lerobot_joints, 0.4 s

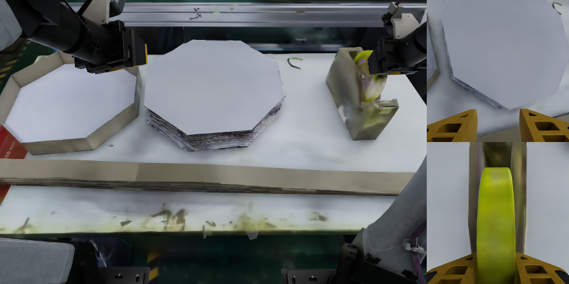R joints -24 109 95 -51 -15 -23, 435 -375 151, 48 8 -88, 6 -100 -6, 21. L joints -4 75 75 -51 18 -8, 337 154 247, 56 -35 -75, -15 -93 33, 29. Camera -81 0 551, 61 1 -80, 1 -100 0
{"right_j1.pos": -24.0, "right_j2.pos": 109.1, "right_j3.pos": 95.1, "right_j4.pos": -51.1, "right_j5.pos": -15.2, "right_j6.pos": -23.1, "right_grip.pos": 23, "left_j1.pos": -4.4, "left_j2.pos": 75.3, "left_j3.pos": 74.8, "left_j4.pos": -51.3, "left_j5.pos": 18.0, "left_j6.pos": -8.3, "left_grip.pos": 31}

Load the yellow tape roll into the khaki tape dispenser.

{"right_j1.pos": -23.0, "right_j2.pos": 106.6, "right_j3.pos": 90.2, "right_j4.pos": -45.3, "right_j5.pos": -13.1, "right_j6.pos": -22.0, "right_grip.pos": 0, "left_j1.pos": -4.4, "left_j2.pos": 75.3, "left_j3.pos": 74.8, "left_j4.pos": -51.3, "left_j5.pos": 18.0, "left_j6.pos": -8.3, "left_grip.pos": 32}
